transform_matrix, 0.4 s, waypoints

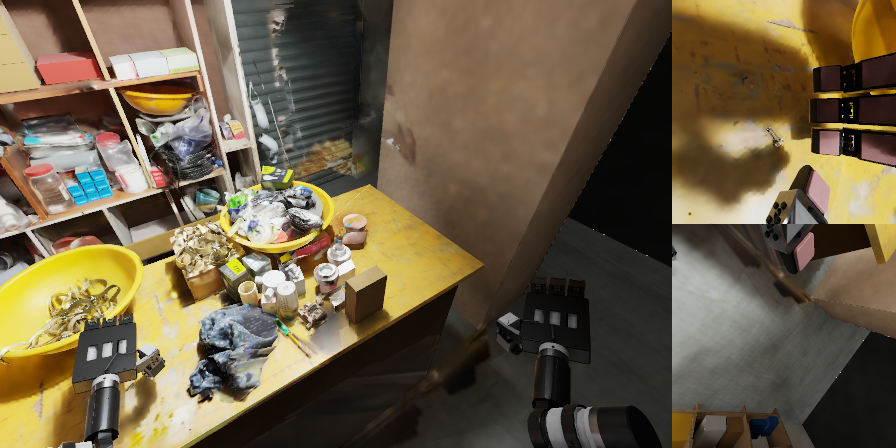R 517 -473 145, 76 18 -62, 19 -98 -6, 117, tips -37 85 167, 69 210 227, 67 239 202, 64 257 170. L 544 495 37, 71 -38 -60, -35 -92 17, 29, tips -20 -100 155, -33 -126 144, -39 -146 121, -38 -165 95. Base. Camera 112 -4 816, 78 -2 -62, -3 -100 0
right matrix: 0.620 0.186 0.762 0.517 0.068 -0.980 0.185 -0.473 0.782 -0.063 -0.620 0.145; gripper: 0.117; thumb: -0.037 0.085 0.167; index: 0.069 0.210 0.227; middle: 0.067 0.239 0.202; ring: 0.064 0.257 0.170
left matrix: 0.612 -0.354 0.707 0.544 -0.093 -0.920 -0.380 0.495 0.785 0.167 -0.596 0.037; gripper: 0.029; thumb: -0.020 -0.100 0.155; index: -0.033 -0.126 0.144; middle: -0.039 -0.146 0.121; ring: -0.038 -0.165 0.095
base: 0.000 0.000 0.000

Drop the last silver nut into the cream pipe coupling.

right matrix: 0.620 0.186 0.762 0.517 0.067 -0.981 0.185 -0.473 0.782 -0.063 -0.620 0.144; index: 0.068 0.210 0.227
left matrix: 0.621 -0.333 0.709 0.539 -0.074 -0.926 -0.370 0.492 0.780 0.177 -0.600 0.033; gripper: 0.028; thumb: -0.021 -0.100 0.154; index: -0.033 -0.125 0.144
